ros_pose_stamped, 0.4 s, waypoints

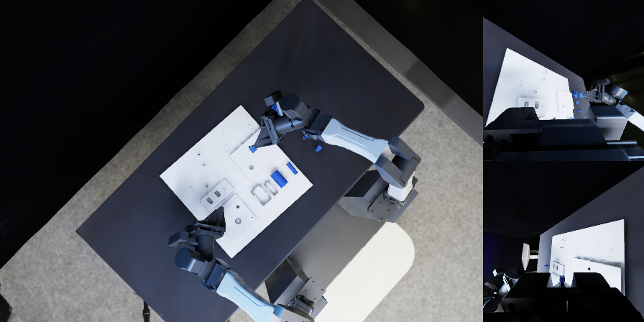R 465 -59 124, 51 71 -48, 0 -56 -83, 6. L 419 184 140, 59 -72 -36, -18 -55 81, 31. Camera 402 99 1428, 5 -6 -100, -75 -66 0
right_pose: {position: {x: 0.4652, y: -0.0593, z: 0.1241}, orientation: {x: -0.852, y: 0.125, z: -0.236, w: 0.450}}
right_gripper: {position: 0.0064}
left_pose: {position: {x: 0.4188, y: 0.1838, z: 0.1403}, orientation: {x: 0.822, y: 0.073, z: 0.319, w: 0.466}}
left_gripper: {position: 0.0313}

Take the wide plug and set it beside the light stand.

right_pose: {position: {x: 0.4339, y: -0.0004, z: 0.1391}, orientation: {x: -0.732, y: 0.168, z: -0.169, w: 0.639}}
right_gripper: {position: 0.0053}
left_pose: {position: {x: 0.4101, y: 0.1100, z: 0.1453}, orientation: {x: 0.706, y: 0.194, z: 0.225, w: 0.642}}
left_gripper: {position: 0.0320}
